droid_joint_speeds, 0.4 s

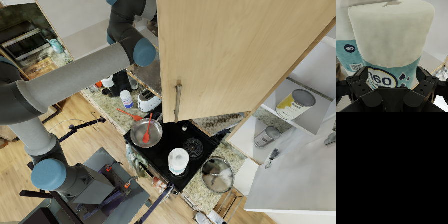R joints -193 -74 73 -148 -113 13, 744 -138 1107, 69 -56 -47, -64 -77 -1, 85. Camera 228 -460 1444, 40 34 -85, 64 -76 0

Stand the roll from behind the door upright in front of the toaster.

[-0.01, 0.03, -0.04, 0.01, 0.01, -0.01, 0.00]
